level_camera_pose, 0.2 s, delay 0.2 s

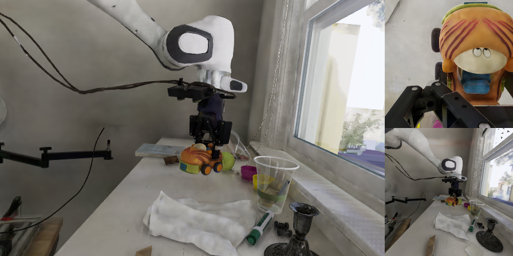R 50 154 630, 0 100 0, -62 0 79, 66. Camera 240, 1 14 99, 100 -8 0
R513539408500600500438500579066

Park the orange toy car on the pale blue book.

R510536413500600500438500578026
